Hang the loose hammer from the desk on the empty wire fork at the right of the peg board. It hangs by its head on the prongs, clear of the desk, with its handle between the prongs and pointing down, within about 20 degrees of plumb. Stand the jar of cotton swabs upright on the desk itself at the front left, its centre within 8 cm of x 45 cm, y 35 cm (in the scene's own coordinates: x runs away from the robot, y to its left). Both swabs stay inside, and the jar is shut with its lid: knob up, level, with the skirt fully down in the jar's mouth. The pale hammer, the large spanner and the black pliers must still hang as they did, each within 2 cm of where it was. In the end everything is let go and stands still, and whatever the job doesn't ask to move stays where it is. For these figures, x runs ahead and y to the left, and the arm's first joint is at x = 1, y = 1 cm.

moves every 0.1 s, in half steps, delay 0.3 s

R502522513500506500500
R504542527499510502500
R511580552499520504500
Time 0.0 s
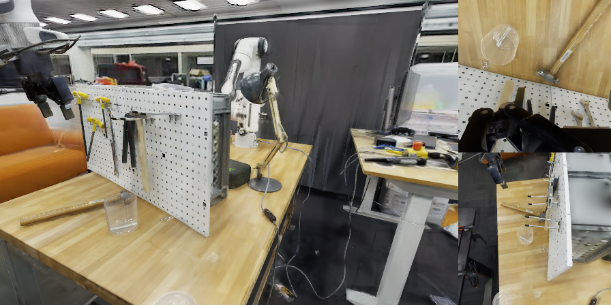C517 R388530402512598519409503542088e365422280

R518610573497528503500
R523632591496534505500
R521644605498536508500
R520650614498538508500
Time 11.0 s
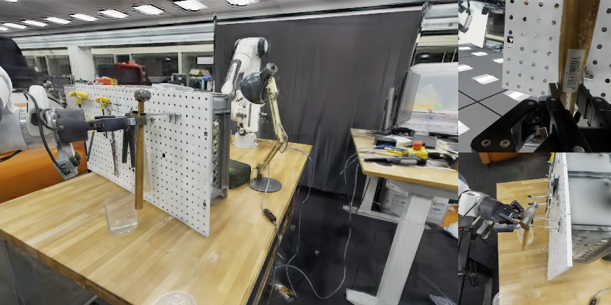C517 R447526394586498552449511585024e378424301

R516540522
R512530514
R509522511
R508516509
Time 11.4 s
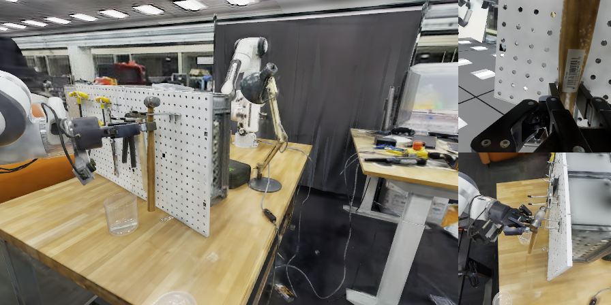C517 R451530399586496551449513585024e380427310

R508514509
R508514509
R508514509
R508514509
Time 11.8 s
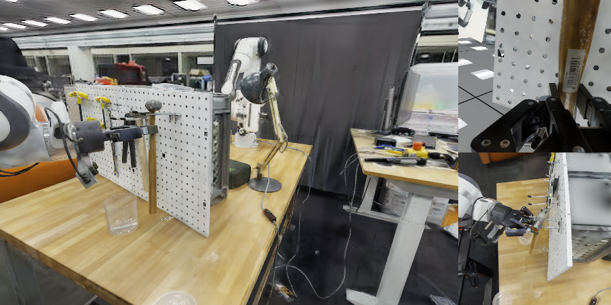C517 R451532399586496551450513585024e381428313

R506512506
R505510504
R501508503
R497508501
R496508499
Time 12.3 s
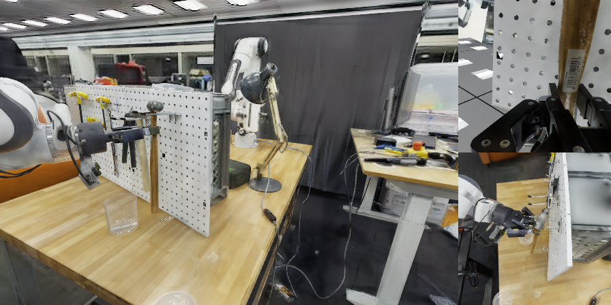C517 R452533400585495552449511585024e381429314

R494508498
R494508498
R494508498
R494508498
R496508499
R496508499
R496508499
R496508499
R496508499
R496508499
R494508498499500502526
R496508499499500502526
R496508499499500502526
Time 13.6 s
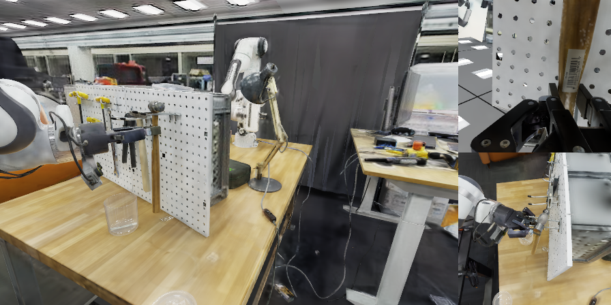C517 R453533400586494552449511585024e382430315

R499500497500500500518
R505490497503502499508
R505484497
R505484497
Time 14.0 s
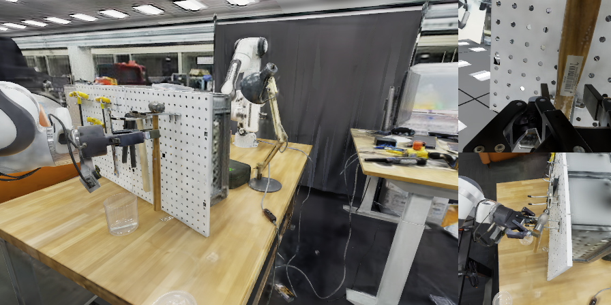C517 R452535400585496552448512585046e382430316

R505484497
R505484497
R505488497
R506492496
R504496495
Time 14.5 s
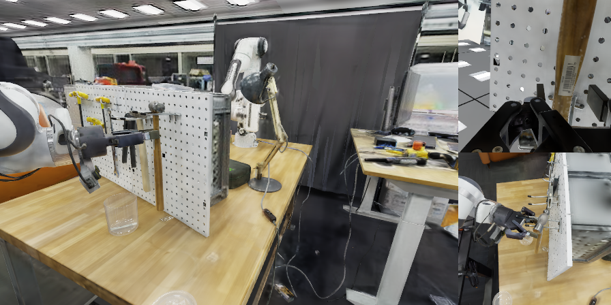C517 R452535400585496552448511585050e382430316

R479506481
R452514466
R427524451497504510500
R408530445494506519500
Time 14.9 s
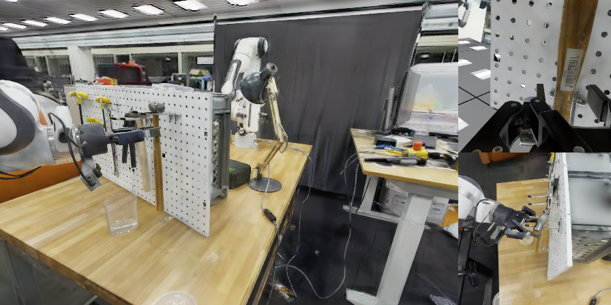C517 R452534400585495552449511585050e381430316

R410528446491512535500
R419528451487516548500
R429524454484518558500
R432520457482518562500
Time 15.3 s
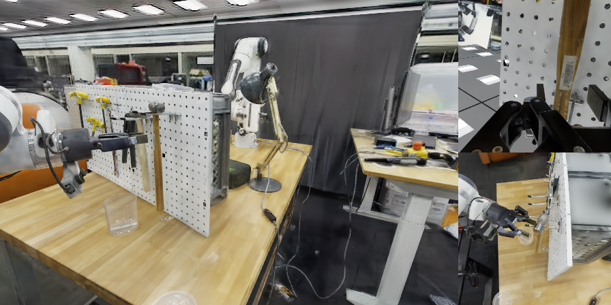C517 R444538394588500548452509587050e379429313

R435524460482518563500
R436530463480518563500
R445538470482522562490
R450544478485528558490
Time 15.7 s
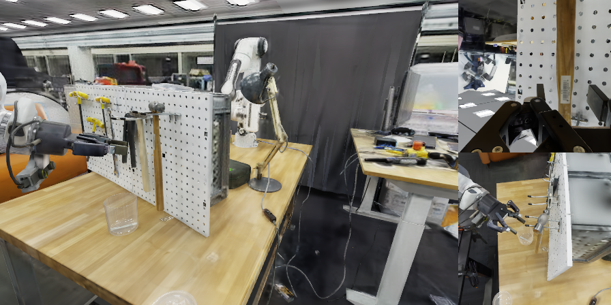C517 R435544388588529537461502592050e375424301

R456552494489534555492
R460556508492540552500
R466564521495544549500
R471574531495546549500
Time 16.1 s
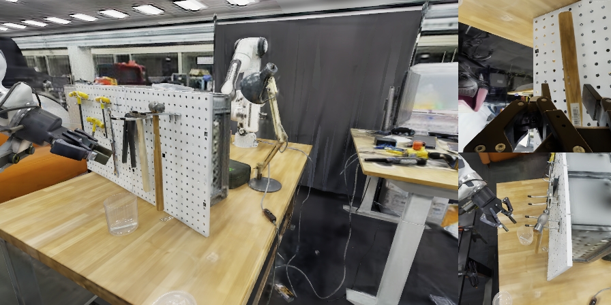C517 R427549382579557521475498597040e374422292

R476584536495546549500
R479590539495546549500
R482606543496530545500
R483618547500514540500
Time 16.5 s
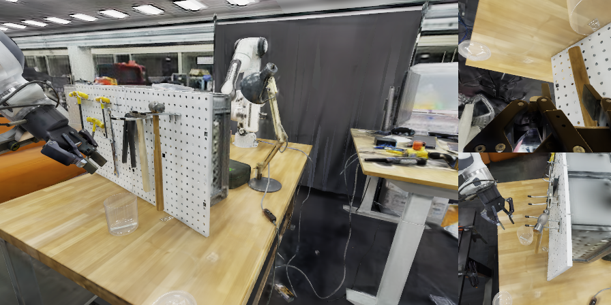C517 R421555381566575502501496600040e376423296

R487612540500504532500
R490598532500500525500
R493566527499498516500
R494540525499496510500
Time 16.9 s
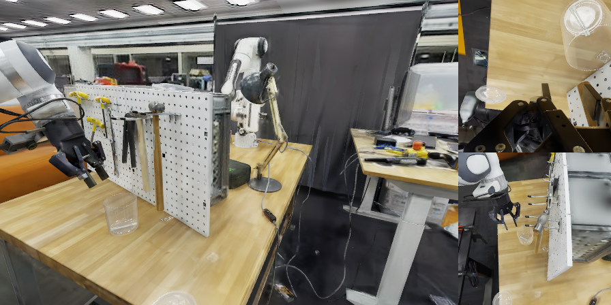C517 R418567385548587492519498598040e379426308

R495522522500496506500
R496512520500496506500
R495510515500496506500
R495512515500496506500
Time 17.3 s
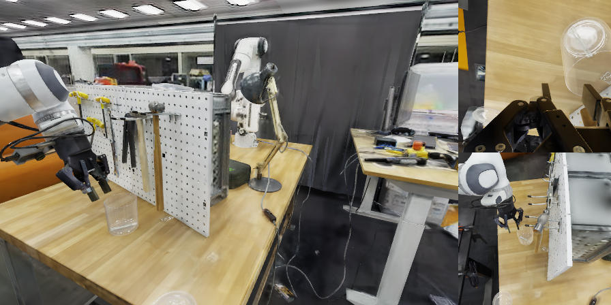C517 R417576387542590491520500598040e382430315

R498512512
R499510508
R501508504
hold
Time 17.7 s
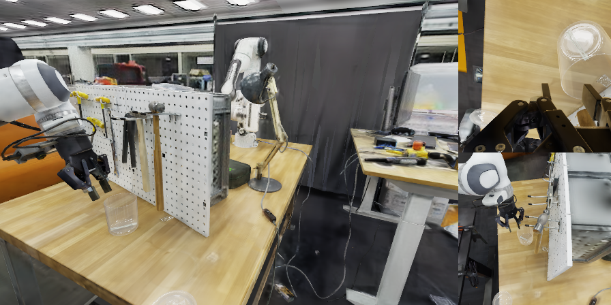C517 R417577388541591492519500598040e382430316

hold
hold
hold
R499496497
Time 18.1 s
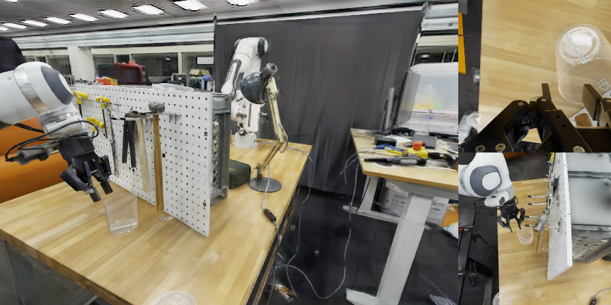C517 R417578389539592492519500598040e382431318

R499496497
R499496497
R499496497
R499496497
R499496497
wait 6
R499500496
R499500496
R499500496
hold
hold
hold
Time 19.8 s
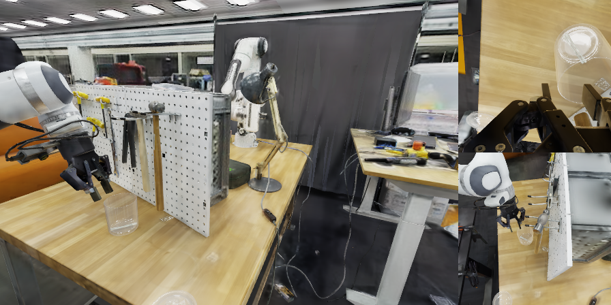C517 R417578389539592492519500598040e382431317

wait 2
R504514499
R511530497
R518546497
R525560500
R528564503
R529564507
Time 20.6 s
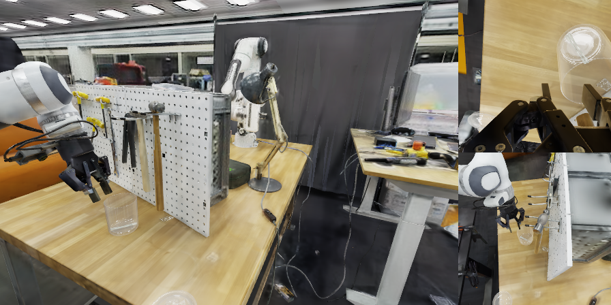C517 R417578388539592492519501598040e383431318

R525556512
R524548518
R521540519
R520534521504500495500
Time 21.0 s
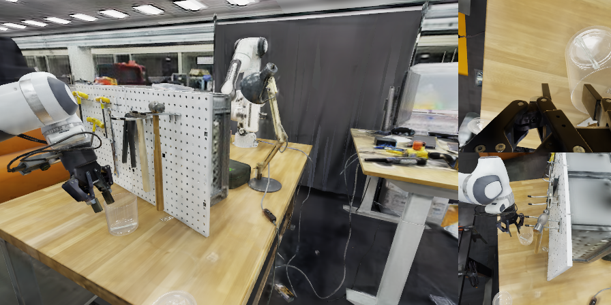C517 R419585385538592491519502598040e384433321

R519528521504500495500
R515522519504500495500
R513520519
R513518519
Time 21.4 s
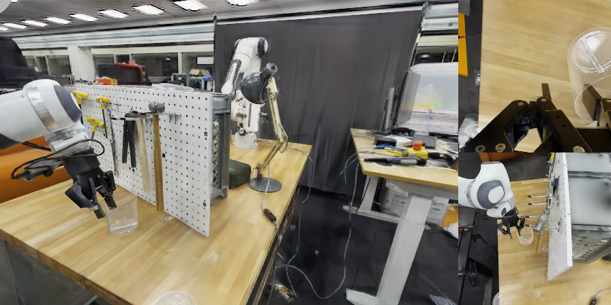C517 R420588385538592490519502598040e386435324

R513516519505498497460
R510516516503498497460
R507512511503500499463
R502508507501500498474
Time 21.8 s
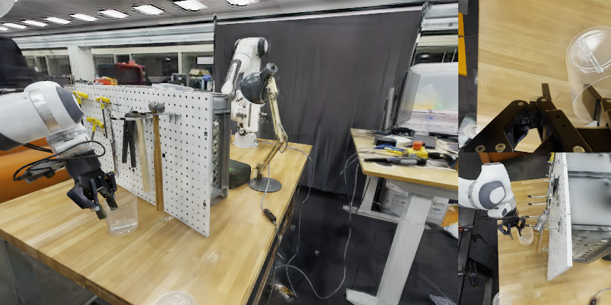C517 R421589386539592491519501598039e386436325

R499502504500500500484
R497498501500500500494
R497498497500500500494
R497498497500500500494
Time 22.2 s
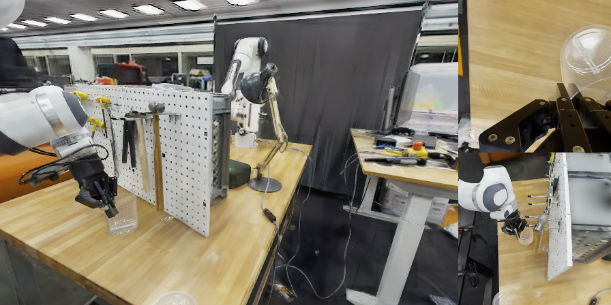C517 R423591388540591492519500598007e387437328

R497498497
R499498497
R499498497
R499498497
